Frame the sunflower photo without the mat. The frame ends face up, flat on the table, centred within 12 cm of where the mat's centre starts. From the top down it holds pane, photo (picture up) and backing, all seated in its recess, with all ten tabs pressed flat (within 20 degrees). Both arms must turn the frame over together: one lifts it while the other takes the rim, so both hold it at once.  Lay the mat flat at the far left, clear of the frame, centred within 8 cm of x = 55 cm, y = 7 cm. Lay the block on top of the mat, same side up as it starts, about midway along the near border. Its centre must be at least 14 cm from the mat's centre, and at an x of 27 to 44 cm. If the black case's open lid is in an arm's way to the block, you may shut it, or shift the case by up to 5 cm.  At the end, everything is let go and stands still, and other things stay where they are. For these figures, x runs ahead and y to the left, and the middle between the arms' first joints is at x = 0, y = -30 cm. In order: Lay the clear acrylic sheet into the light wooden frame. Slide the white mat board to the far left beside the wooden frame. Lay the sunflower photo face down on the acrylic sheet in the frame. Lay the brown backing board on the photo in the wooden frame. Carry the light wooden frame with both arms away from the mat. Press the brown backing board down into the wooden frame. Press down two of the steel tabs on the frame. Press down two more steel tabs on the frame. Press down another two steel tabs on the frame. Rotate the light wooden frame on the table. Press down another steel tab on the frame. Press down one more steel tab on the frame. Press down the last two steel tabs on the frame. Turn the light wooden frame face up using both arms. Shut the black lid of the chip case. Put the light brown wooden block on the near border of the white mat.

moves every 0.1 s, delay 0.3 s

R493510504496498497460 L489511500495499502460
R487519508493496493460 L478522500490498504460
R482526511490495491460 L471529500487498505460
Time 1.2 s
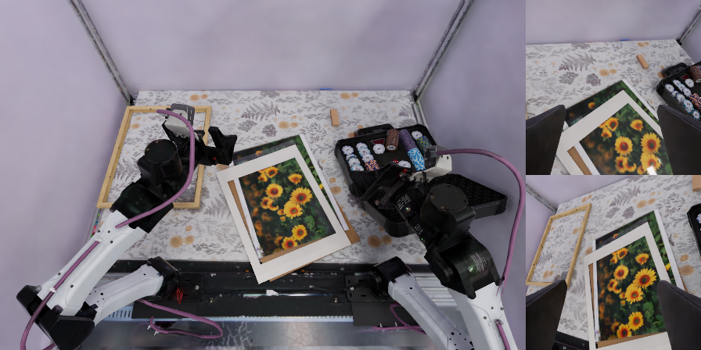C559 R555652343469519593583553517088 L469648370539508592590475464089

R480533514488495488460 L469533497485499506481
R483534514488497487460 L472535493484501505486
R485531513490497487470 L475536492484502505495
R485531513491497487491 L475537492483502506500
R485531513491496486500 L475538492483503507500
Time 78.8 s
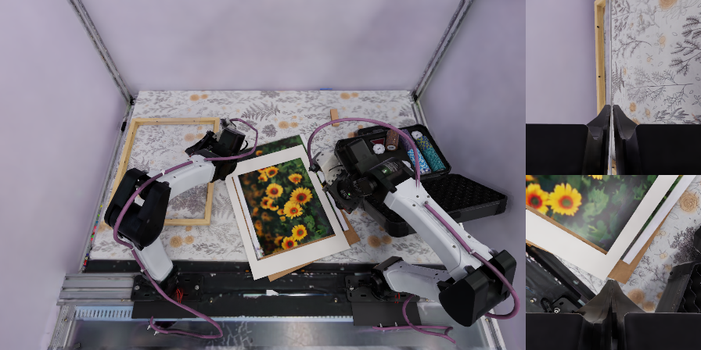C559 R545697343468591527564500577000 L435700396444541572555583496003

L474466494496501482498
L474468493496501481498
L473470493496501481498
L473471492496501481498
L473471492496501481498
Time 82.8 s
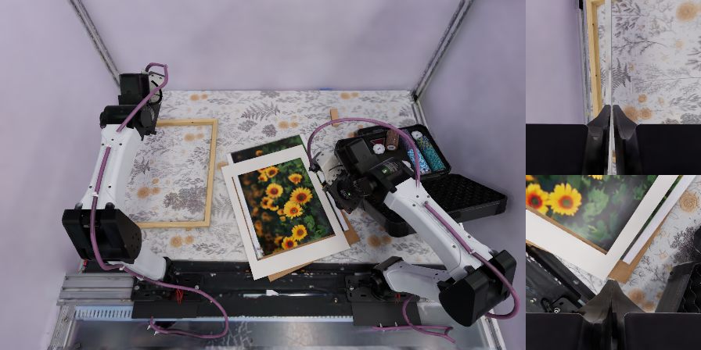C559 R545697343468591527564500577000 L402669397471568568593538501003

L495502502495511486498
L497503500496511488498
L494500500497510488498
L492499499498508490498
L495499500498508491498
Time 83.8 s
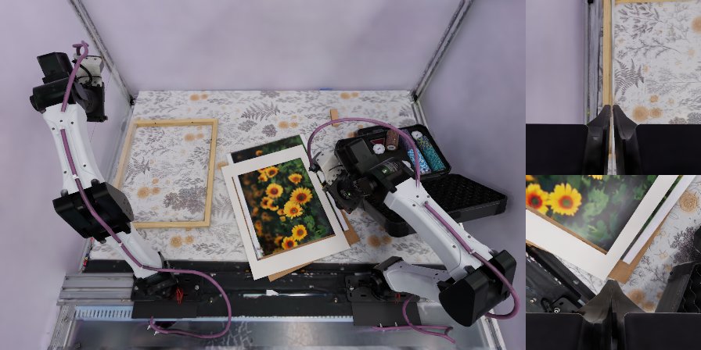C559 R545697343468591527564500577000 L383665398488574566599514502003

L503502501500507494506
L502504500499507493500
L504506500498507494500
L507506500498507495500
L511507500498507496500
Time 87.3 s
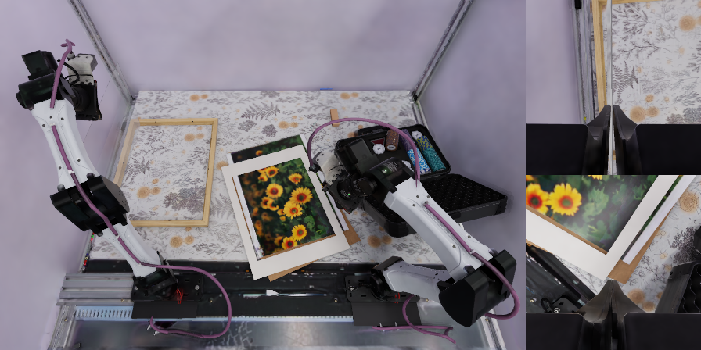C559 R545697343468591527564500577000 L380664400497575567600508496003

L501495495
L501495496
L501495496
L501495496
L501495496
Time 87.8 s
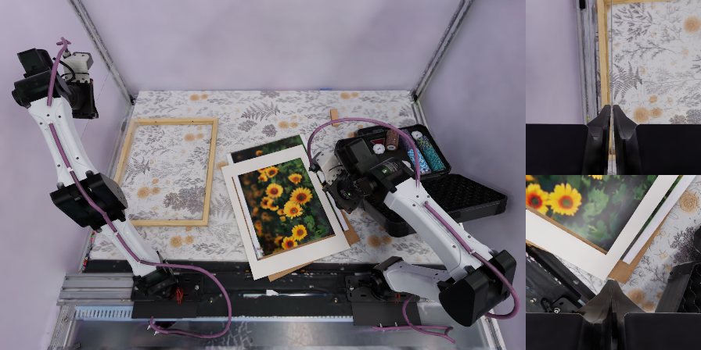C559 R545697343468591527564500577000 L379664400497575566600508496003

L501496496
L500496497
L500496499
L500496499
L499496499
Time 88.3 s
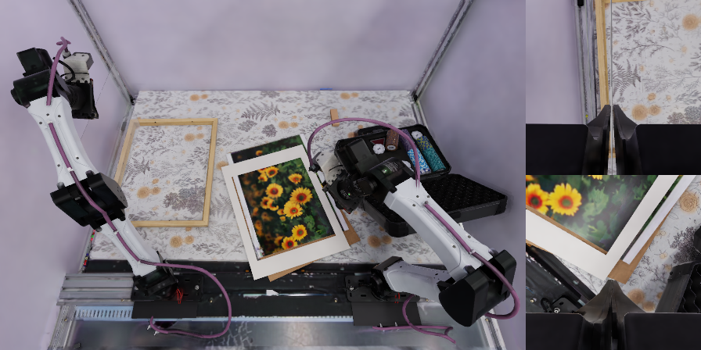C559 R545697343468591527564500577000 L379663400497576565600507496003

L499496499
L499496499
L499496500
L499496499
L499497500
L499497500
L500497500
L500497500
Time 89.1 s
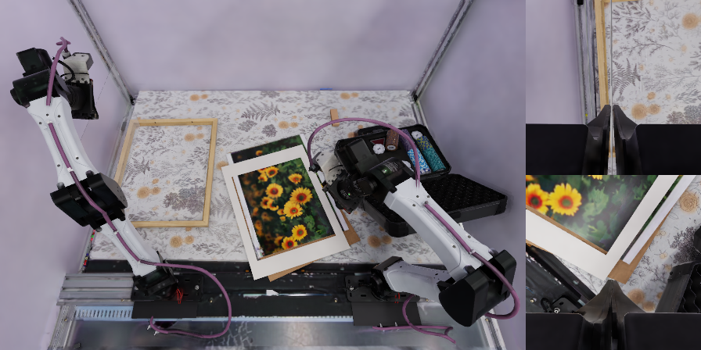C559 R545697343468591527564500577000 L379663399497576565600507496003

L500497500
L500497500
L500497500
L500497500
L498498501501499501498
L496498501501498502498
L494499501501497503498
L493500502501497504498
L494500502501497504498
L495501503501498503498
L496501504501499503498
L496502504501500503498
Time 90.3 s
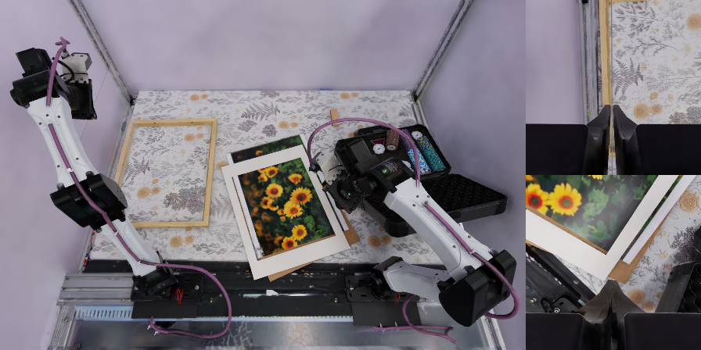C559 R545697343468591527564500577000 L378663399494576565600509499003

L498502504
L499501504
L499500504
L499501505
L499501504
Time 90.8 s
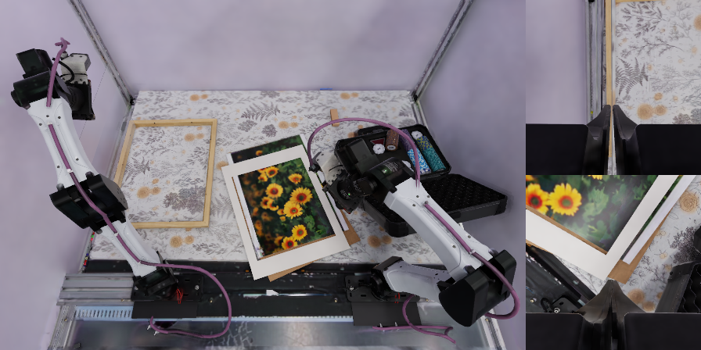C559 R545697343468591527564500577000 L377663399491576565599511501003

L499500504
L500500503
L500500503
L499500503
L500500502
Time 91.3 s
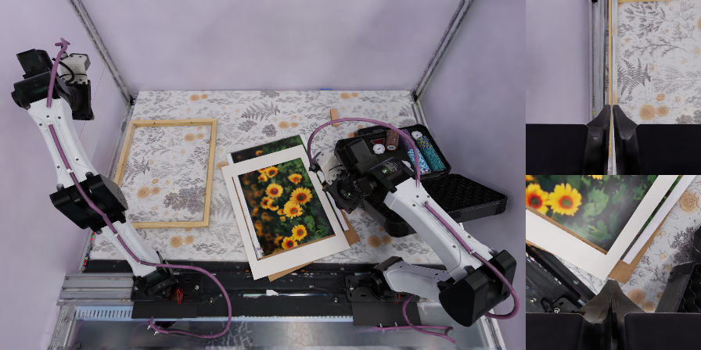C559 R545697343468591527564500577000 L376663399490575565599512501003

L500500503
L500500502
L500500502
L500500502
L500500502
L500500502
L500500502
L500500502
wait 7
L497500501
L494500501
L491500501
L489500501
L490501501
L493502501
L496504502
L498505502
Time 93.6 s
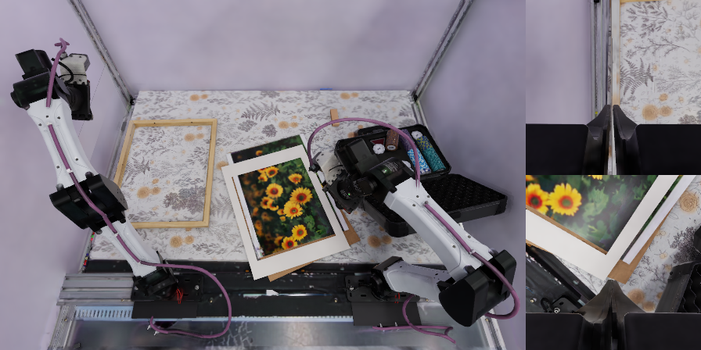C559 R545697343468591527564500577000 L374664399489575565599513501003

L498505502500501498514
L499505501500501498508
L499505499499501498506
L501507496498501497500
L501509494496500497500
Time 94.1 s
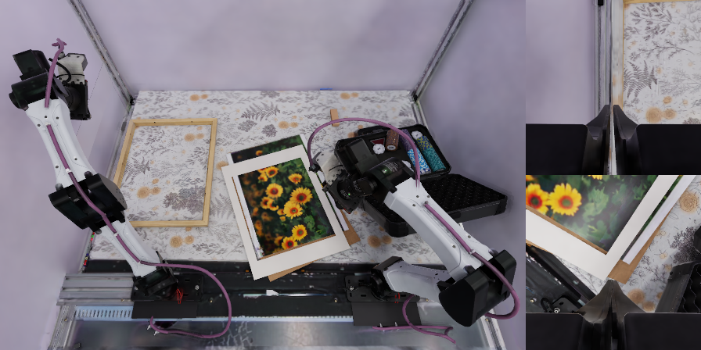C559 R545697343468591527564500577000 L373663400489573567599515501013

L502509493496500497500
L502507494496500497500
L502507494496500497500
L502506495497500498500
L501505497
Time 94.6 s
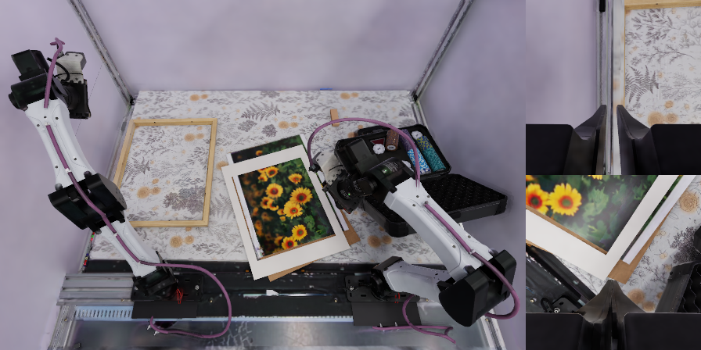C559 R545697343468591527564500577000 L373663400489573568599514500010

L501503500
L509504500499500501500
L518504501499500503500
L525503501500500504500
L530491503504500508500
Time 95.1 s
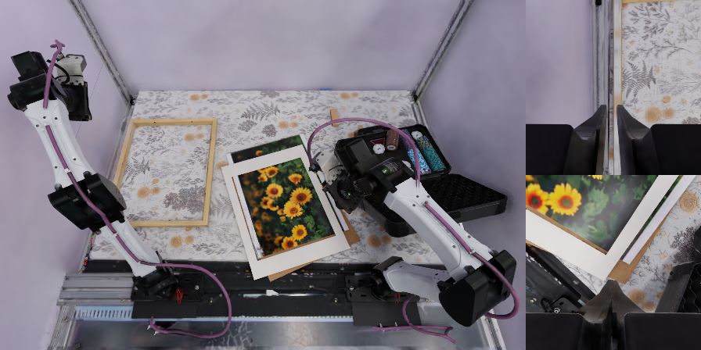C559 R545697343468591527564500577000 L373665399491575566599512500010

L532481504508499513500
L531478503510497517500
L529482504510496519500
L527486505509495520500
L525490507509494521500
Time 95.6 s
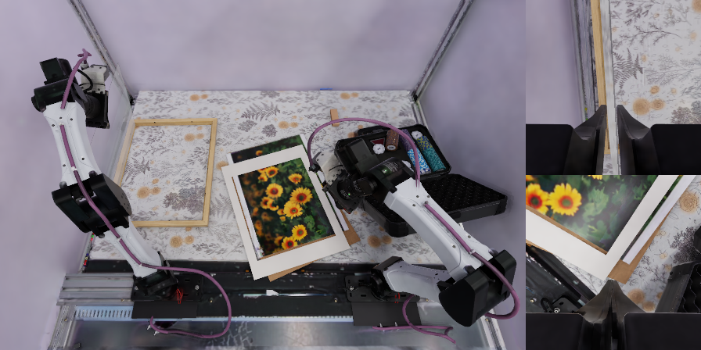C559 R545697343468591527564500577000 L387672397490579560598517493010

L524493507510493522500
L524494506510493522500
L524492506511493522500
L521491506512493521500
L520493506513492520500
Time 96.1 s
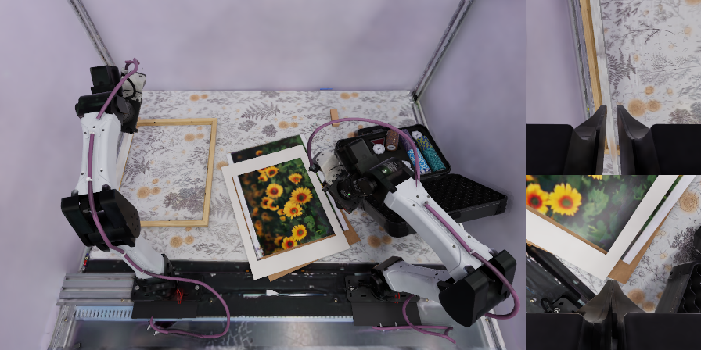C559 R545697343468591527564500577000 L401678397479577560593535489010

L520495505513492520500
L520495505513492519500
L520496505513492517504
L519498505514492515500
L519502504513492514500
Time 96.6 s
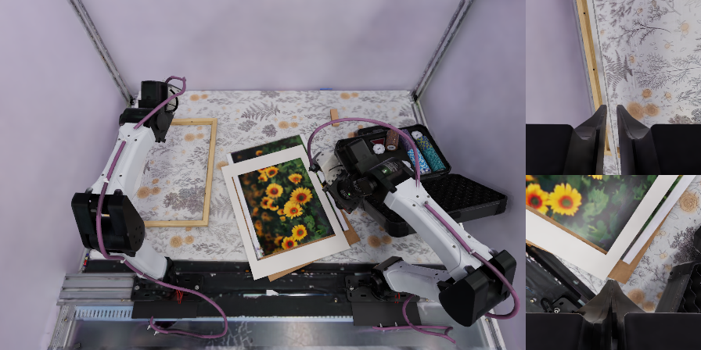C559 R545697343468591527564500577000 L415686398463570561581556486011

L520507504512492513500
L521514505511492511506
L522521506510492508506
L522526505510493506500
L521528504510493503508
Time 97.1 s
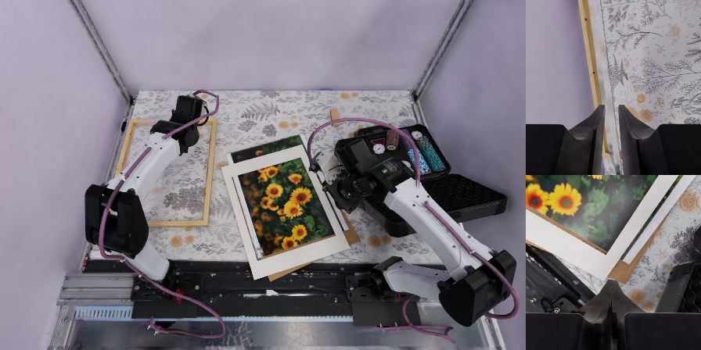C559 R545697343468591527564500577000 L424691398454561564573567488015

L519528504511493502507
L518528504510493500505
L517530505510493499507
L516532505510493497506
L513528504510494497505
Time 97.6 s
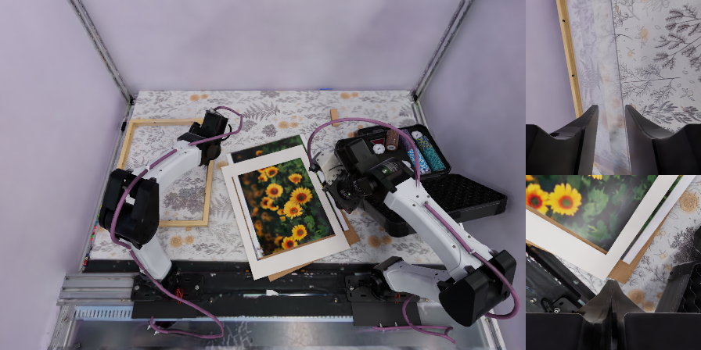C559 R545697343468591527564500577000 L433707398452560564571570488026

L511525504510494495506
L509522505510495493505
L508515505510495493506
L508510505509496494500
L508504505508497495500
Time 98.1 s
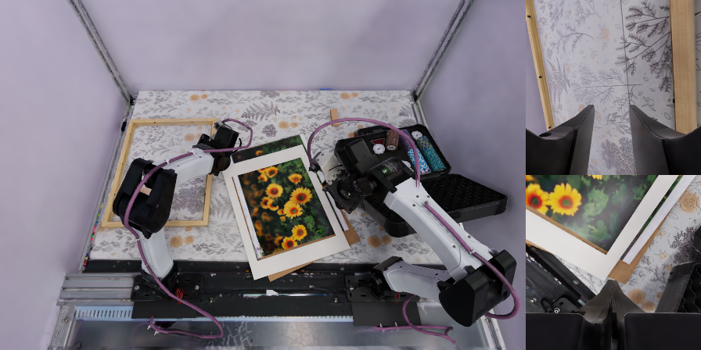C559 R545697343468591527564500577000 L437721397453561563574567491037

L508502505507497495500
L511501504506497496500
L515501503506497497500
L518500503505497498500
L521497504506498499500
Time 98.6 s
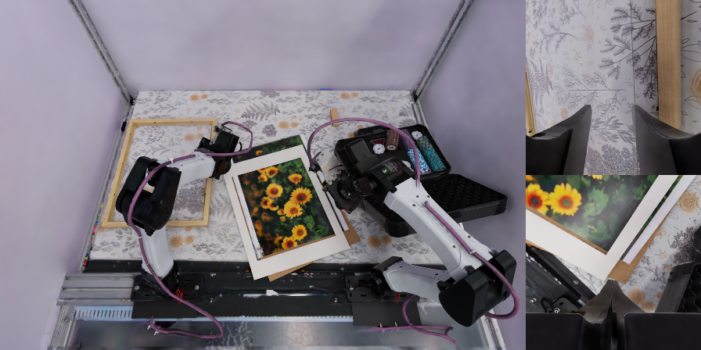C559 R545697343468591527564500577000 L438725398455562564578562494039

L520491505506498500500
L517486506506497500500
L517486506506497499500
L517487505506497499500
L516488504506497499500
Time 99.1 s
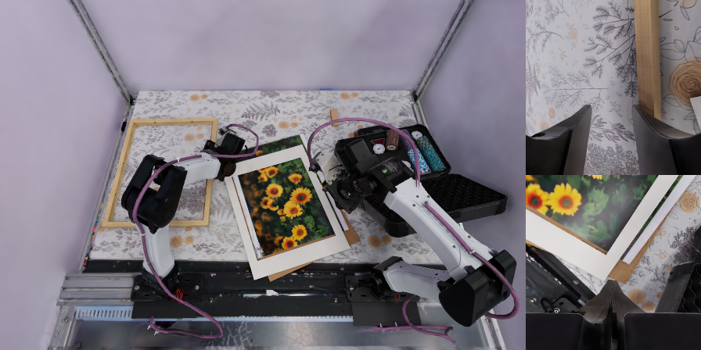C559 R545697343468591527564500577000 L443727397455563564578562493039

L514489503505497500500
L511489503505497501500
L508489503505497501500
L505490503505497502500
L504490503505497502500
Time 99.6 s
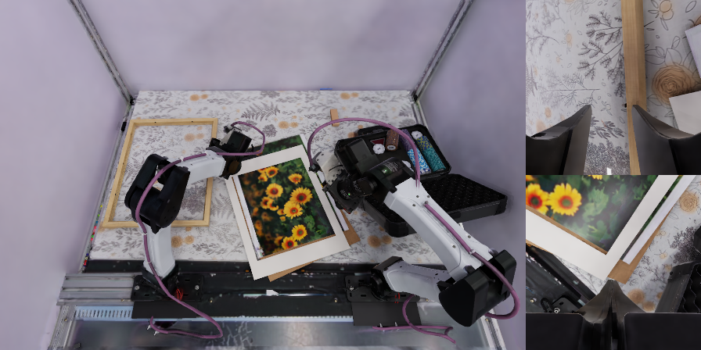C559 R545697343468591527564500577000 L448725398457563564580560494039

L503490504505497502500
L504489504505497502500
L503490504505497501500
L500493502504497502500
L497497500502498502500
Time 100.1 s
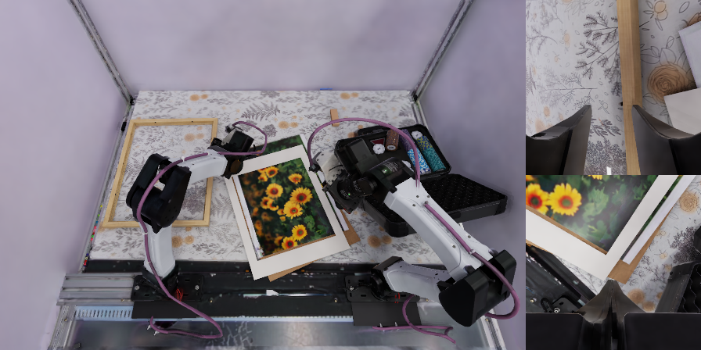C559 R545697343468591527564500577000 L449725398457563565580560495039

L497499500
hold
hold
hold
hold
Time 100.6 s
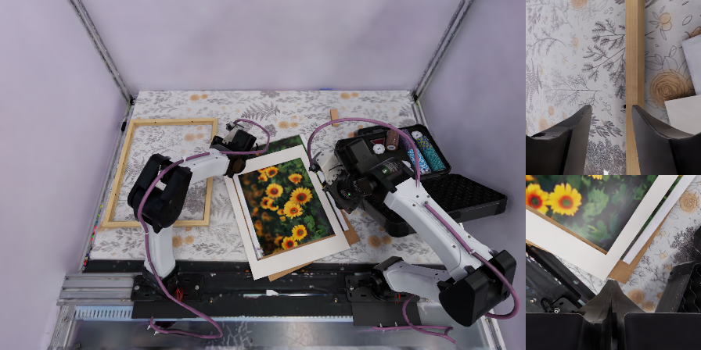C559 R545697343468591527564500577000 L449723398454559566578562499039

hold
R500507496500492499540 L500501507497499493500
R501514491500484498540 L500501514493498487500
R501520486499476498540 L500502520491497481500
R501522484499471498537 L498505521488497477500
R499520484500469500533 L498510517486497476500
R498519484501467500520 L502513514484498475500
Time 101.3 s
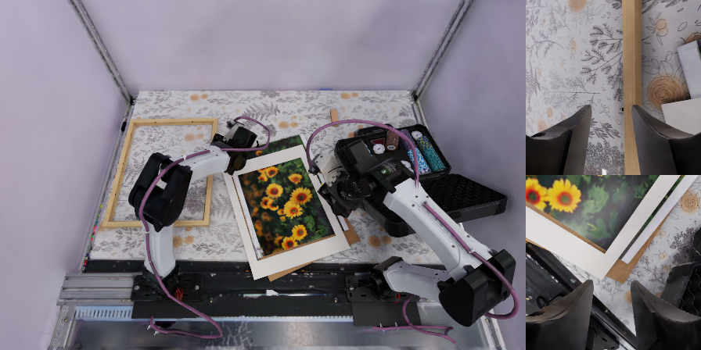C559 R546700341468592523558500581041 L450721403457563564582557499039

R498520483501467501500 L505513513484499474500
R497520483501466501500 L506512513484499473500
R496520483500466501500 L505510512484498473500
R496520482500466501500 L505509512484498473500
R496520482500465501500 L506509511484498473500
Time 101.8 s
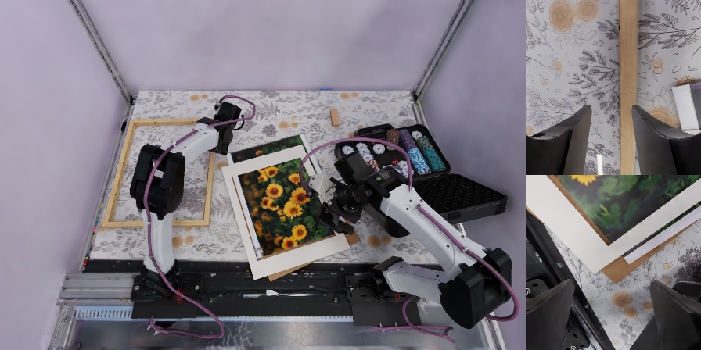C559 R548708336466593510528500596074 L448722412472580553594534499039

R497522481499465501500 L507509510484499473500
R497526482499465501500 L507507503487500479500
R496528483499468501500 L508506495491501485500
R495524486498474501500 L508504489493501490500
R495521490498482501500 L508501491496502493500
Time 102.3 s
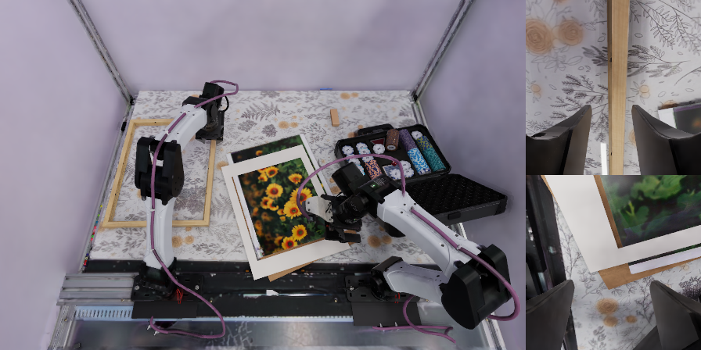C559 R549716331467594498492499600074 L448724421492591541600508502039

R494518494499489502500 L507500494497501494500
R495518493498493503500 L506500496498501494500
R496517492498495502500 L504499497499501495500
R496514493498496502500 L502499498499501497500
R496513493497496502500
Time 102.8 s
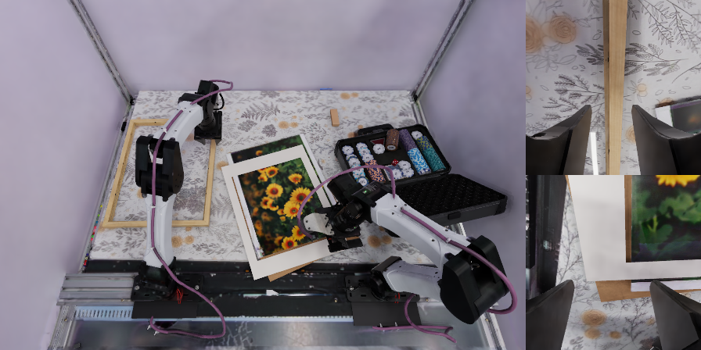C559 R549724329469595492474499596074 L448725419496593536600503502039

R496513493497497502500
R497513492497497502500 L498499500
R497511491497497502500 L498498500
R497508491497497502500 L498498500
R496505492497497502500 L498499500
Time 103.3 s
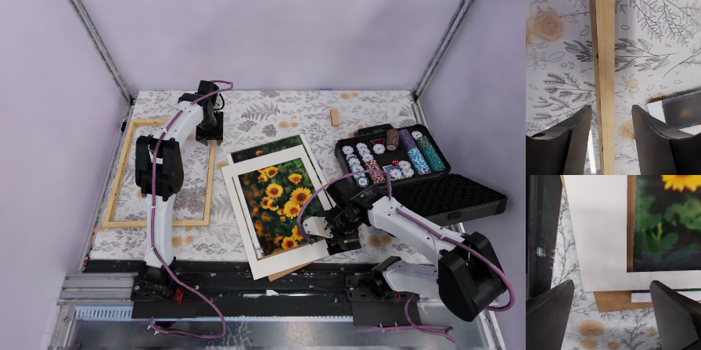C559 R549728329469595493473499596074 L450725419500594535600500500039

R497504492497497502500 L498498501
R497504491496497501500 L498498501
R498504490496497501500 L499499501
R498504491496497501500 L499498501
R499502493497498501500
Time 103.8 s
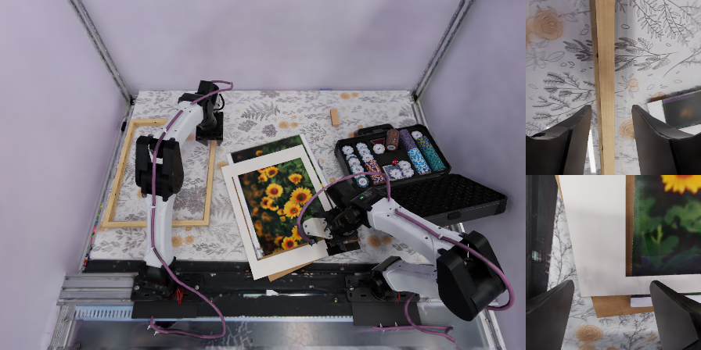C559 R549729329468595493472498596074 L450725418500594535600500500039

R500501496
R500500498
R501500498
R501500498
R502500498
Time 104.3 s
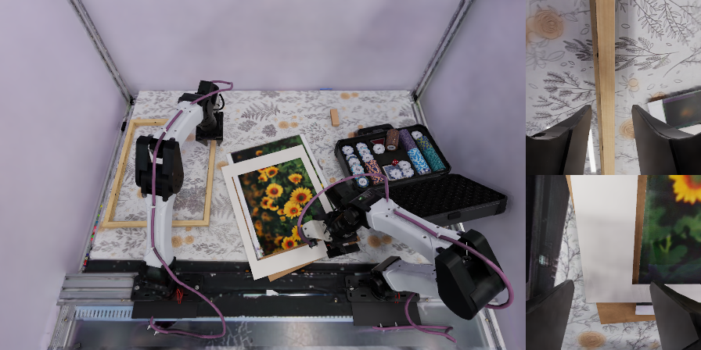C559 R548730327467594490470500595074 L450725418500594535600500500039

hold
R502504497 L498506501
R502508496 L497511501
R502509495 L497515500
R500507499 L498518500
R497503504503501501500 L499517501
R496501506503502502500 L501515503
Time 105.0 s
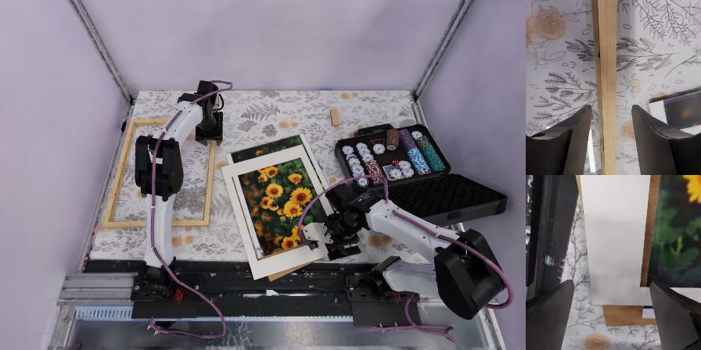C559 R549732324469594486469503595074 L449727418500594535600500501039

R497501506503502502500 L501515503
R498501505503502501500 L501514502
R498502504503502501500 L501515501
R499503504503502501500 L500516501
R499503504503502501500 L500515501
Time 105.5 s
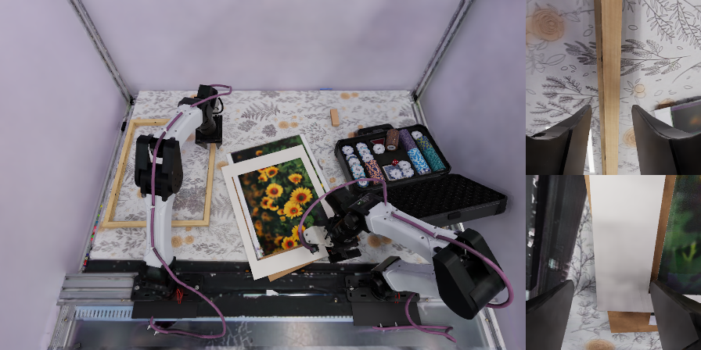C559 R549733324469594487469503595074 L449730418500594535600500501039

R499503504502502501500 L500513500
R499502504 L500511501
R499502504 L500511500
R499502504 L500511499
R499502504 L500511499
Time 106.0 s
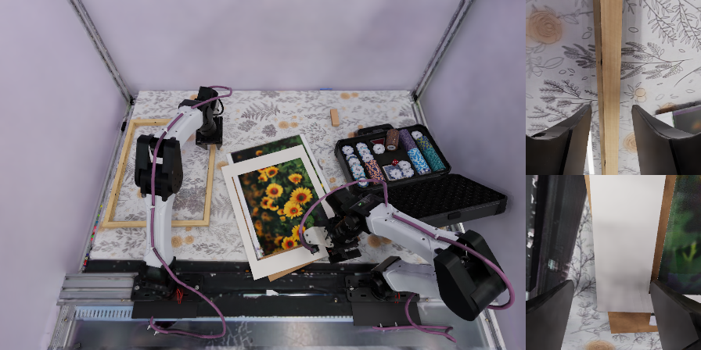C559 R549733324468594487469502595074 L449731419500593536600500501039

R499502504 L500510499
R499502504502502501470 L501507500500500500460
R499502504502502501470 L501505501500500500460
R499502503501502500478 L500505500500500500474
R500502501 L500505500499500500485
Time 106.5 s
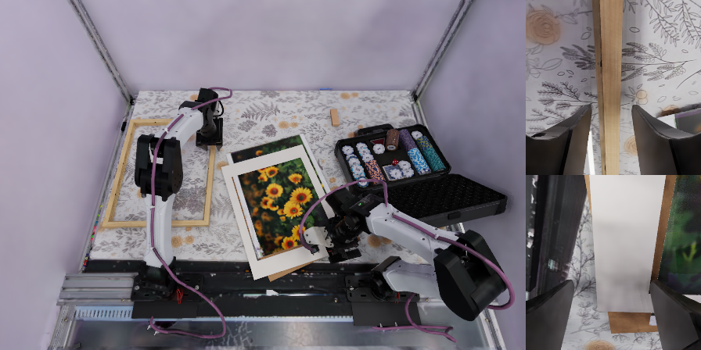C559 R549733324468594488469501595066 L448732418500593536600500501027

R501502500 L500505500499500500485
R501502500 L500504500500500500485
R501502500500501499507 L500504500
R501502500 L500504500
R501502500 L500504500
